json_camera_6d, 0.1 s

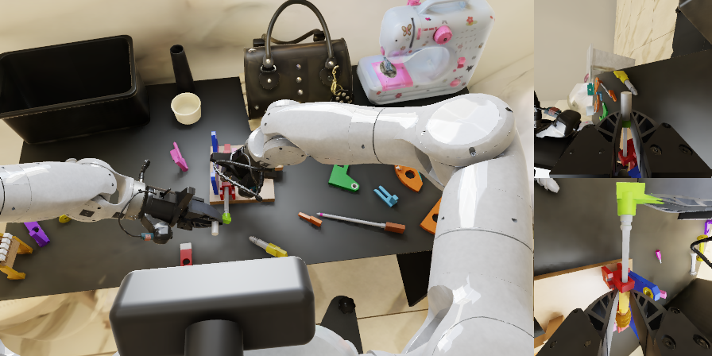R -89 -3 927, -49 33 80, -87 -25 -43, 14. L -104 89 854, 87 26 42, -49 56 66, 14. Camera 856, 0 -51 -86
{"right": {"position": [-0.089, -0.003, 0.927], "rotation": [-0.057, 0.910, -0.411, -0.869, -0.248, -0.428], "gripper": 0.014}, "left": {"position": [-0.104, 0.089, 0.854], "rotation": [0.062, 0.784, -0.617, -0.492, 0.562, 0.665], "gripper": 0.014}}

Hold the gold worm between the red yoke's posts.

{"right": {"position": [-0.089, -0.003, 0.927], "rotation": [-0.057, 0.910, -0.411, -0.869, -0.248, -0.428], "gripper": 0.000}, "left": {"position": [-0.104, 0.089, 0.855], "rotation": [0.062, 0.784, -0.617, -0.492, 0.562, 0.665], "gripper": 0.000}}
